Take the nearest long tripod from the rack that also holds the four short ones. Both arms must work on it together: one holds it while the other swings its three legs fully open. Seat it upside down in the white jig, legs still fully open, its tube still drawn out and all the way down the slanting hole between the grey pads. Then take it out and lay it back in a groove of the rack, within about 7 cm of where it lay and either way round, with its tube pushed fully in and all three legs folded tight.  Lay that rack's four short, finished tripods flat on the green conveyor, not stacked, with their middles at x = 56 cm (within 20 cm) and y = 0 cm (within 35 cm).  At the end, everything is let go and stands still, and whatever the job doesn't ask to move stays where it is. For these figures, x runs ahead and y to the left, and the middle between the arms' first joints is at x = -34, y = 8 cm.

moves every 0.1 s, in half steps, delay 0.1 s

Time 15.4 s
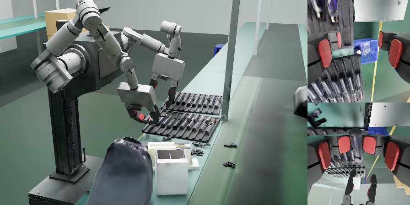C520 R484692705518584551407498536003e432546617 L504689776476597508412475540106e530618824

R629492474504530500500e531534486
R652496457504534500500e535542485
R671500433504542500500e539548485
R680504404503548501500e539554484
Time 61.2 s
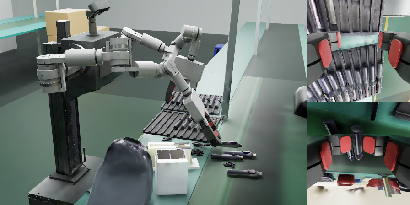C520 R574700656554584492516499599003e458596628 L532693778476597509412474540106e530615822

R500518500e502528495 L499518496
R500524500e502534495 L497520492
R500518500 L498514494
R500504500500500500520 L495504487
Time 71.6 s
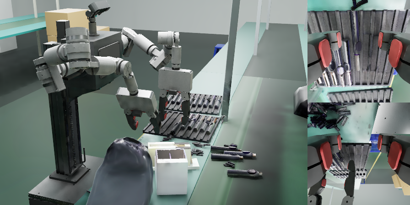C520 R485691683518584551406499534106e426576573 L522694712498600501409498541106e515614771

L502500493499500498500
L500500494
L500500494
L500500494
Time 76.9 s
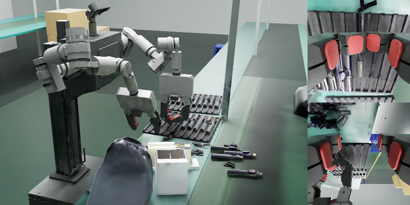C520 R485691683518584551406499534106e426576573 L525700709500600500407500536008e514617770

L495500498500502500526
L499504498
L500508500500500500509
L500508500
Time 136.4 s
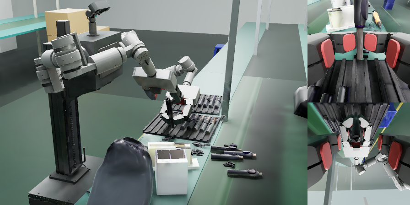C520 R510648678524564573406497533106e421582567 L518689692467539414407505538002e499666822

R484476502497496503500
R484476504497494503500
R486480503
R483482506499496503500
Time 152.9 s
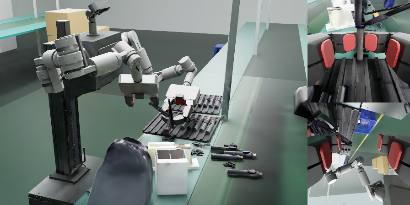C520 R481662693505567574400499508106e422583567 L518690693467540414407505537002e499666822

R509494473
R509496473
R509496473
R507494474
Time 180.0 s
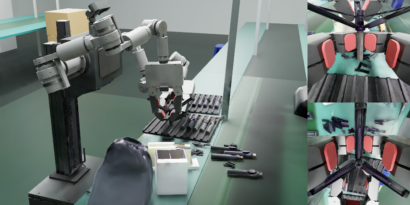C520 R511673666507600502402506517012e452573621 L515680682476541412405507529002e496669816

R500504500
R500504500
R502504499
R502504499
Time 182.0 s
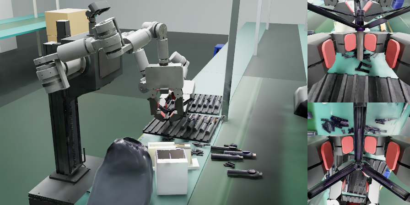C520 R512675666507600503402506517002e453576619 L516680682476541412405507529002e496669816

R500504500
R500506500502502499498
R500506500504502500498
R500504500
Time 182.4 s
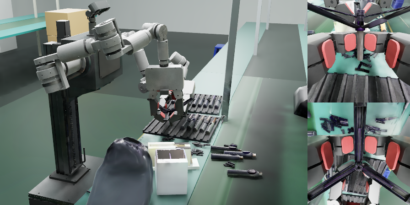C520 R512676666507600504402506518002e453577617 L516680682476541412405507529002e496669816

hold
R500504500502500499498
R500506500
R500506500504500500498
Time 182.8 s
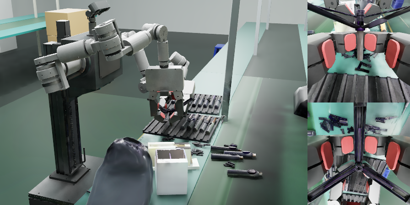C520 R512677666507600506402505518002e453578615 L516680682476541412405507529002e496669816

hold
hold
hold
hold
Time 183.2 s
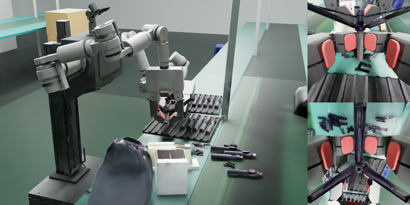C520 R512678666506599508402505518002e453578614 L516680682476541412405507529002e496669816

hold
R500500500500500500520
R500498500500500500520
R500494500500500500540
R500492500500500500524
R497486499500500500540
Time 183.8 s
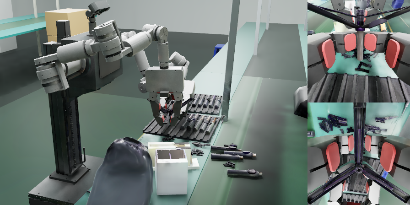C520 R511678665506600507402505518045e453578614 L516680682476541412405507529002e496669816

R498482501500500500530
R498478501500500500536
R499476498500500500526
R497476499500500500509
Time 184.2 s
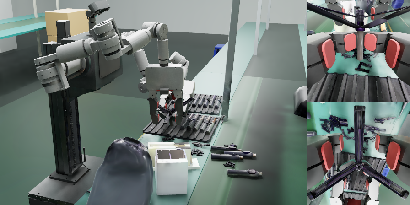C520 R511674665506600507402505519101e452576614 L516680682476541412405507529002e496669816

R497478499
R500488500
hold
hold
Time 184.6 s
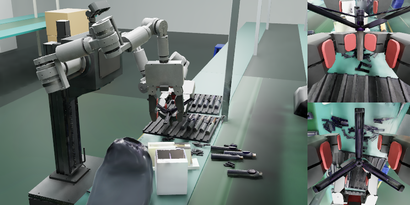C520 R511670665506600507402505519106e452575615 L516680682476541412405507529002e496669816

hold
R499500503496500500493
R500504504491502499493
R501504504494500500486
R503502501498500501486
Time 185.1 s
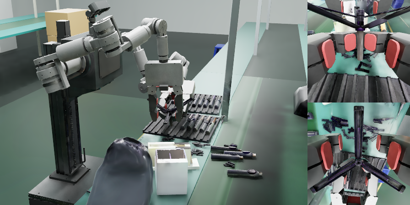C520 R511671665506600505402505519103e452574618 L516680682476541412405507529002e496669816

R501504502500500500486
R501504502500500500486
R500504500500500500486
R500506500500500500486
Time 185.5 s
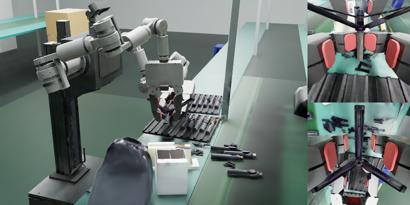C520 R511671666506600504402505519048e452574619 L516680682476541412405507529002e496669816

R500504500499500498492
R500502500497500499486
R502504499498502501493
R502504499500502500491
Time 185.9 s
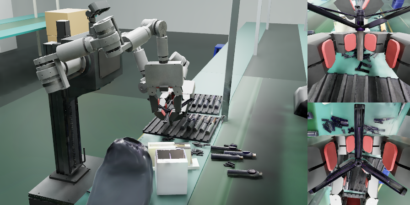C520 R511672666507600504402506519010e452575618 L516680682476541412405507529002e496669816

R500504500500500500496
R501504502
R501504502
R502504499
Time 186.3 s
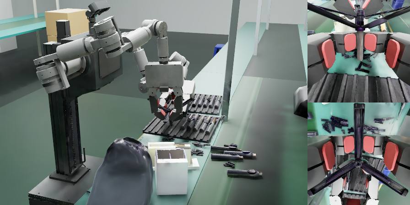C520 R511673666506600504402505519003e452575618 L516680682476541412405507529002e496669816

R502504499
hold
R500504500
R500506500e504512499
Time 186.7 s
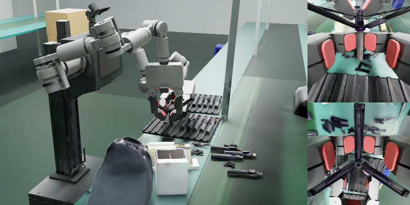C520 R511673666506600504402505519003e453575618 L516680682476541412405507529002e496669816

R502504499e504512499
hold
hold
hold
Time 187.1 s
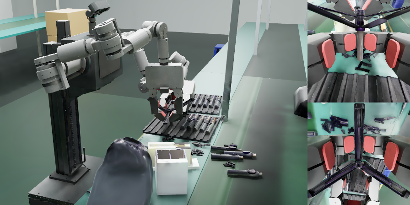C520 R511674666506600504402506519003e453577618 L516680682476541412405507529002e496669817

hold
R500504500
R500508500
R500508500
R501508497501500502498
R502504499 L500498504500500500526
L502496510500500500526
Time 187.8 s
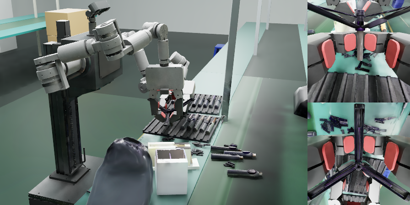C520 R512676666506600504402505519003e453578618 L516680683476541412405507529003e496669817

L503494514500500500540
L504494518500498500523
L506492521500500500540
L506490521501500502540
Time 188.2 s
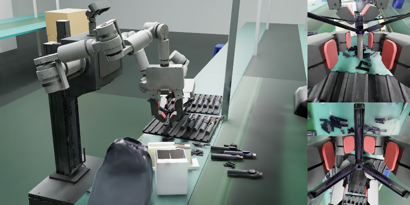C520 R512676666506600504402505519003e454578618 L516678685477541412405508529065e496669818

L504494511501500502533
L504496511500500500515
L504492516
L504494516
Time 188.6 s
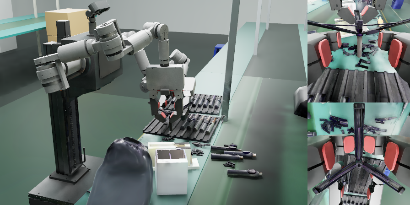C520 R512676666506600504402505519003e454578618 L517677688476541412405507529106e497668820

L502496510
L503496508
L503494509
L504492511
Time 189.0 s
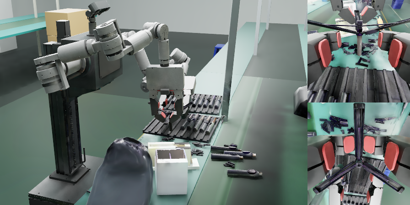C520 R512676666506600504402505519003e454578618 L518676690476541412405508529106e497668822

L502494510
L501496508
Re502508495 L502494506
Re502510495 L501492504
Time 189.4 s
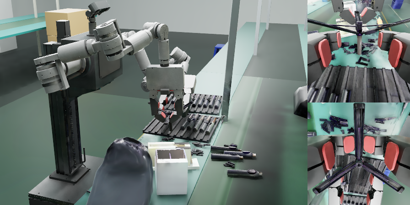C520 R512676666506600504402505519003e454578618 L518675692476541412405508529106e498667823

L501492502
L501494502
L501494502
L498494501
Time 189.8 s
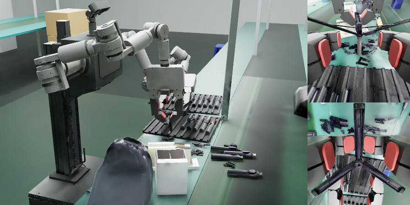C520 R512676666506600504402505519003e454579618 L519673693476541412405508529106e499667823

L500496500
L500496500
L500496500
L500496500
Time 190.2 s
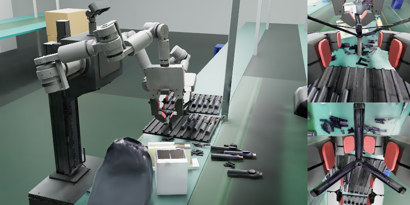C520 R512676666506600504402505519003e454579618 L519672693476541412405508529106e499666823

L499494498
L499494498
L499496498
L499496498
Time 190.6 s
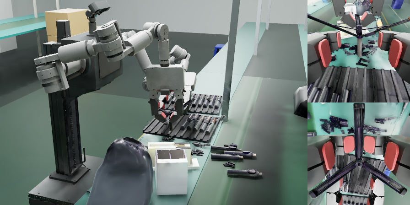C520 R512676666506600504402505519003e454579619 L519671693476541412405508529106e500666823

L500496500
L500496500
hold
hold
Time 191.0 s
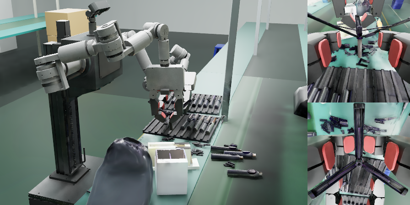C520 R512676666506600504402505519003e454579618 L519670693477541412405508529106e500666823

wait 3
R500500500
R500498500
R499494498
R499492496
R499486496
R498482494
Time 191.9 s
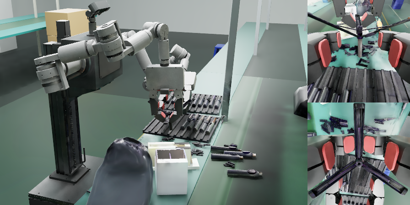C520 R511675665505600504402505519003e454579618 L519670693477541412405508529106e500666823

R495478493
R496476489
R496476489
R496478489
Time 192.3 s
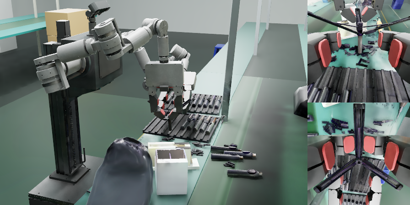C520 R511671663505600504402505519003e453577618 L519670693477541412405508529106e500666823

R498486494
R499496498
hold
hold
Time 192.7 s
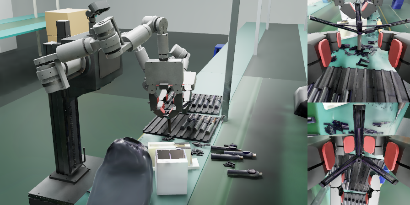C520 R510668662506600504402505519003e452575617 L519670693477541412405508529106e500666823

hold
hold
R500492494497498499498
R500482487494496500498
R498478484492492501498
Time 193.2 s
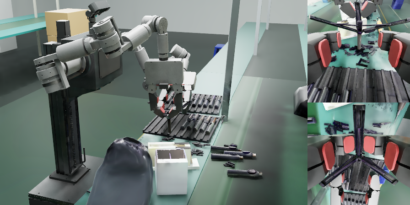C520 R510668662506600503402505519003e452575617 L519670693477541412405508529106e500666823

R498478484491492499498
R499478481491492499498
R501482485493494498498
R500482483494494500498
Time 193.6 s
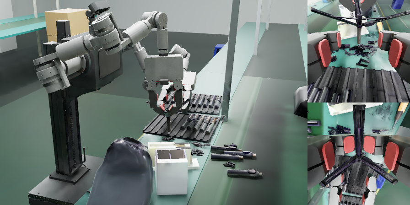C520 R510663658506600497401506512003e451572621 L519670693477541412405508529106e500666823

R499482479494494500498
R499482479493494498498
R499480479493494498498
R500484483494496500498
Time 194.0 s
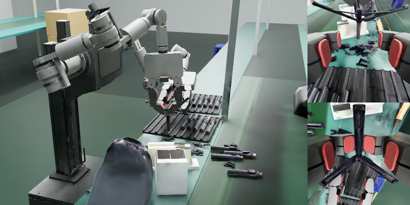C520 R510660655506600493401507508003e451570623 L519670693477541412405508529106e500666823

R500486483494496500498
R499484479494494500498
R500482477494494500498
R500484477494494500498
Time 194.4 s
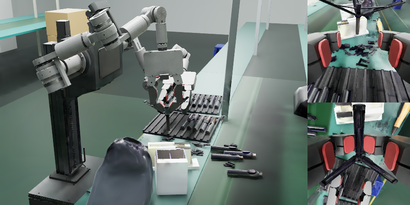C520 R510656650507599488400507504003e450568624 L519670693477541412405508529106e500666823

R499486479494494500498
R499486479496496500498
R500484477495496498498
R499484475493496498498
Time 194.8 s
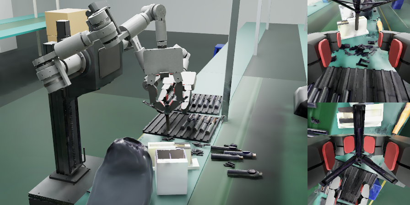C520 R510653646507599485400507500003e449566625 L519670693477541412405508529106e500666823

R500486477494494500498
R500492487
R500498496
hold
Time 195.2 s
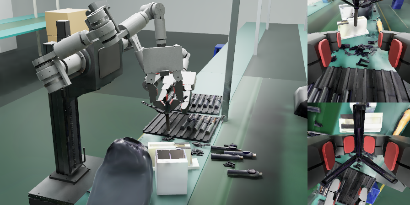C520 R510651642508598482400508496003e448565624 L519670693477541412405508529106e500666823

hold
R502496489501496497498
R505494479501492497498
R507494472501490497498
R506496481501492497498
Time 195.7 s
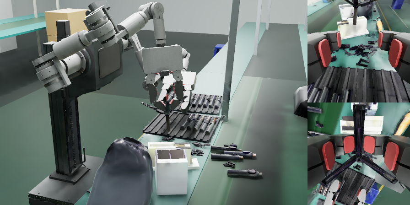C520 R510650639510598482401509492003e447565620 L519670693477541412405508529106e500666823

R507496478500492496498
R507496474500490496498
R507496472502490495498
R507496472502490495498
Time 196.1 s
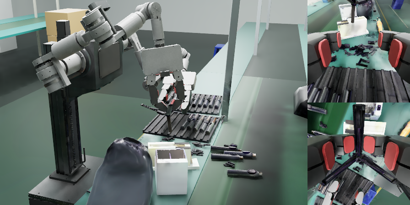C520 R512649634514598484402512486003e446564612 L519670693477541412405508529106e500666823

R507496472500488496498
R509496471500490496498
R509498473502490495498
R509498471502488495498
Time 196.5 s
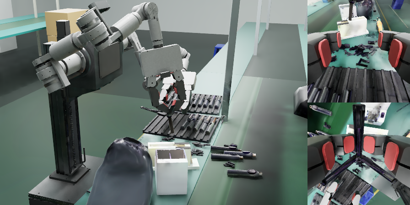C520 R513648628519597486404516478003e443564603 L519670693477541412405508529106e500666823

R507498472502486495498
R507498472500488496498
R509498471500488496498
R508498476502488495498
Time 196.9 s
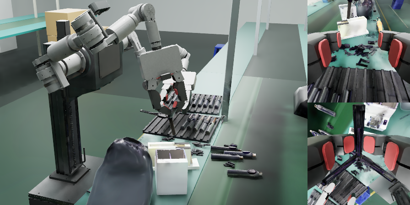C520 R515648622523597489407519469003e439565595 L519670693477541412405508529106e500666823

R508500476502490495498
R507502478500490496498
R506502481501490497498
R506500483501492497498
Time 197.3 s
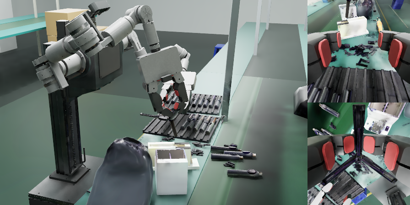C520 R516648618527596491410522463003e436567589 L519670693477541412405508529106e500666823

R505500485501492497498
R505500485501492497498
R503500486501494497498
R504502488501494497498
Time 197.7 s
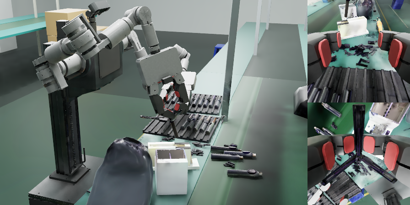C520 R517648614529596494413524457003e433568584 L519670693477541412405508529106e500666823

R504502492
R504500492501496497498
R504500492
R503502490499496498498
